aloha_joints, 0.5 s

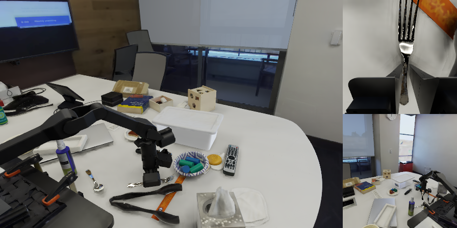R joints -27 167 129 -51 0 25, 453 -230 12, 0 -1 -100, -79 -62 0, 11. Camera -40 -629 620, 77 46 -44, 50 -87 -4
[-0.469, 2.916, 2.250, -0.898, 0.005, 0.436, 0.13]

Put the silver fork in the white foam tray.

[-0.469, 2.880, 2.235, -0.917, 0.005, 0.430, 0.00]
